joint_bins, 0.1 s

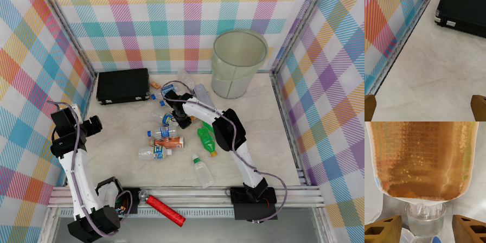R joints 43 134 111 -56 8 97, 381 17 34, 23 3 -97, -80 -57 -20, 46. L joints 26 50 59 -53 1 1, 236 416 251, 65 29 -70, 41 -91 0, 87. Camera -159 -1 970, 50 1 -87, 0 -100 -2

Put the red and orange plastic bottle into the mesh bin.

128 128 128 128 128 127 100 128 128 128 128 128 128 240
